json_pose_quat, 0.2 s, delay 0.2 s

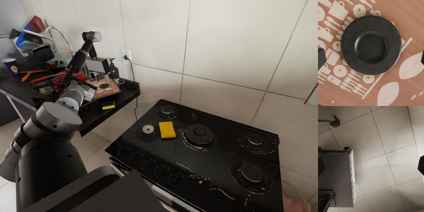R 463 -415 104, 4 1 -100, 1 -100 -1, 82. L 416 1050 179, 16 8 -98, 47 -88 1, 82. Base. Head 51 34. Camera 112 57 623, 52 64 -56, 78 -63 1
{"right": {"position": [0.463, -0.415, 0.104], "rotation": [0.006, -1.000, -0.004, -0.020], "gripper": 0.082}, "left": {"position": [0.416, 1.050, 0.179], "rotation": [0.019, -0.966, -0.243, -0.086], "gripper": 0.082}, "base": [0.000, 0.000, 0.000], "head": [0.890, 0.594]}

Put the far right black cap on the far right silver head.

{"right": {"rotation": [0.005, -1.000, -0.004, -0.020]}, "left": {"position": [0.417, 1.049, 0.172], "rotation": [0.018, -0.966, -0.242, -0.086]}, "head": [0.888, 0.592]}
